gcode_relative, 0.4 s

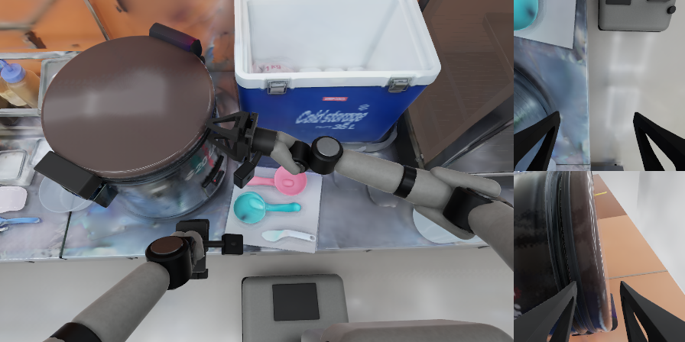R 426 258 355, 26 97 3, 13 -6 99, 45. L 202 311 181, 0 1 -100, -100 0 0, 79. Camera 94 183 900, 40 -2 -92, -4 -100 1

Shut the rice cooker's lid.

T1 G91 G1 X-15.7 Y-62.5 Z13.7 A0.3 B-0.5 C0.0 S80.3
T2 G91 G1 X0.0 Y0.0 Z0.0 A0.0 B0.0 C0.0 S79.8
